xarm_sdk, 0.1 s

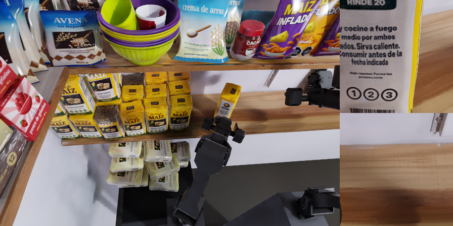R 352 -223 288, 78 2 -63, 1 -100 -1, 86. L 383 -1 80, 84 -50 -23, -51 -86 1, 86. Camera -115 294 794, 62 -3 -79, -5 -100 0
right.set_servo_cartesian([351.7, -223.1, 288.0, -179.0, -51.3, -0.1])
right.set_gripper_position(849)
left.set_servo_cartesian([383.0, -1.5, 80.1, 177.1, -77.0, -27.6])
left.set_gripper_position(849)

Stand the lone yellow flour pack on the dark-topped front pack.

right.set_servo_cartesian([351.6, -223.1, 287.9, -179.1, -51.3, 0.1])
right.set_gripper_position(850)
left.set_servo_cartesian([387.5, 7.1, 87.7, 177.3, -78.9, -27.7])
left.set_gripper_position(850)
